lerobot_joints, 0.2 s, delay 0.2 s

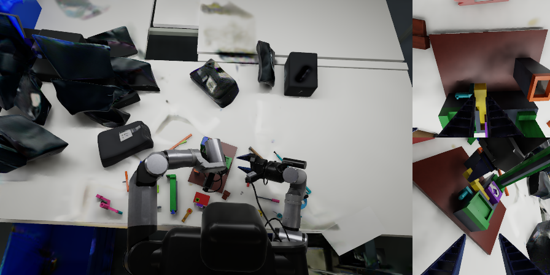R joints -19 -17 -13 -94 -69 85 146, 420 -120 89, 28 80 -52, 69 21 70, 51. L joints -95 30 -93 -82 -91 -65 33, 384 2 60, 1 0 -100, 32 95 1, 17. Camera 55 48 1298, 38 0 -93, 4 -100 2
{"right_j1.pos": -19.2, "right_j2.pos": -17.5, "right_j3.pos": -12.7, "right_j4.pos": -94.1, "right_j5.pos": -69.0, "right_j6.pos": 84.7, "right_j7.pos": 145.7, "right_grip.pos": 49, "left_j1.pos": -95.4, "left_j2.pos": 30.0, "left_j3.pos": -92.7, "left_j4.pos": -82.0, "left_j5.pos": -90.7, "left_j6.pos": -65.0, "left_j7.pos": 32.9, "left_grip.pos": 16}

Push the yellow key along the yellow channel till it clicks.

{"right_j1.pos": -19.2, "right_j2.pos": -17.5, "right_j3.pos": -12.7, "right_j4.pos": -94.1, "right_j5.pos": -69.0, "right_j6.pos": 84.7, "right_j7.pos": 145.7, "right_grip.pos": 49, "left_j1.pos": -95.3, "left_j2.pos": 28.8, "left_j3.pos": -92.2, "left_j4.pos": -78.4, "left_j5.pos": -89.8, "left_j6.pos": -65.4, "left_j7.pos": 35.4, "left_grip.pos": 0}
